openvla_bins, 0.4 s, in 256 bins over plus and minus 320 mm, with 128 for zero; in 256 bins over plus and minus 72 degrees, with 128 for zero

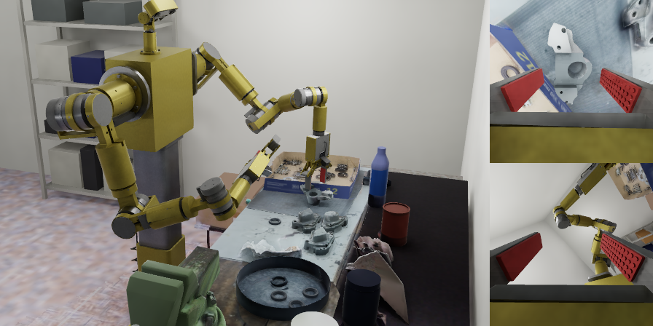R 77 -57 1795, 38 -54 75, -55 52 66, 82. L 264 83 2124, -1 93 37, -70 26 -67, 80. Camera 879, 0 -94 -34

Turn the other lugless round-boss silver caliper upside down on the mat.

128 128 128 128 128 128 254 137 138 81 113 125 110 255
